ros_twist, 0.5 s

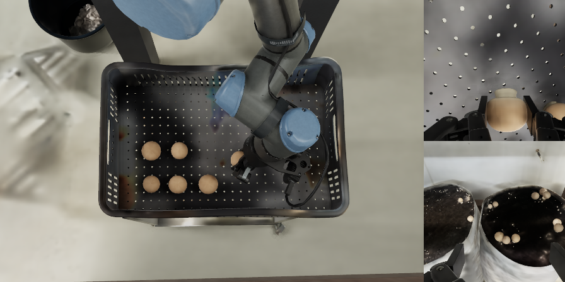R 377 -306 1372, 84 4 -54, 3 -100 -1, 88. L -444 -54 681, -5 31 -95, -90 41 18, 40. Camera -626 -3 1892, 19 1 -98, -1 -100 -1

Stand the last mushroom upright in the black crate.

right_twist: {linear: {x: 0.000, y: 0.000, z: 0.000}, angular: {x: 0.00, y: 0.00, z: 0.00}}
right_gripper: {position: 0.088}
left_twist: {linear: {x: 0.044, y: 0.124, z: 0.037}, angular: {x: 0.50, y: -0.44, z: 0.62}}
left_gripper: {position: 0.001}
